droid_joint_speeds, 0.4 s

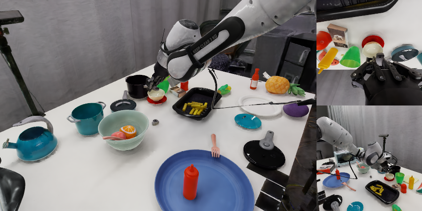R joints 0 57 1 -74 -1 164 1, 867 5 73, 52 1 -85, -1 100 1, 27. Camera 311 588 487, 56 -63 -53, -76 -65 -3

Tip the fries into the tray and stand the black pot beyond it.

[0.01, 0.02, -0.01, -0.02, 0.00, 0.03, 0.01, 1.00]
